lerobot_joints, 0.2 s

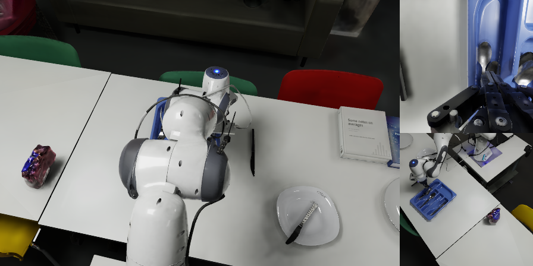R joints 4 41 -4 -95 4 135 -10, 681 2 74, -1 0 -100, -15 99 0, 0. Camera 12 -95 1110, 53 12 -84, 22 -98 0
{"j1.pos": 3.8, "j2.pos": 40.7, "j3.pos": -3.9, "j4.pos": -94.9, "j5.pos": 4.3, "j6.pos": 134.9, "j7.pos": -10.1, "grip.pos": 0}

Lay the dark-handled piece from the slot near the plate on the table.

{"j1.pos": 3.8, "j2.pos": 38.1, "j3.pos": -4.0, "j4.pos": -102.6, "j5.pos": 4.8, "j6.pos": 140.3, "j7.pos": -10.0, "grip.pos": 0}
